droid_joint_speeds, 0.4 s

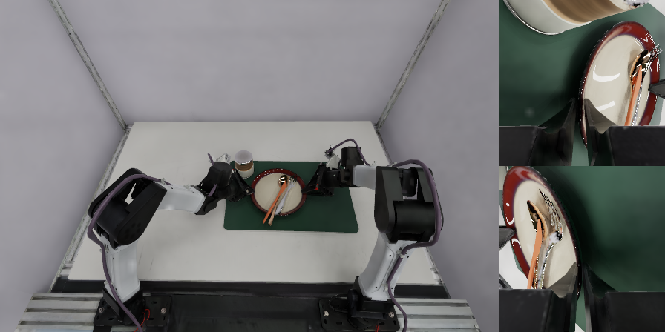R joints -3 109 60 -12 -41 19, 382 -209 31, 41 62 -67, -3 -72 -69, 8. L joints -36 114 56 25 1 -55, 386 -9 28, 66 -50 -56, 4 -73 69, 8. Camera -114 -34 796, 62 3 -78, 2 -100 -2

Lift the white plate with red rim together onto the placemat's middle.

[-0.12, -0.14, 0.09, -0.34, -0.07, -0.15, 1.00, -0.13, -0.12, 0.10, -0.22, -0.12, -0.06, 1.00]
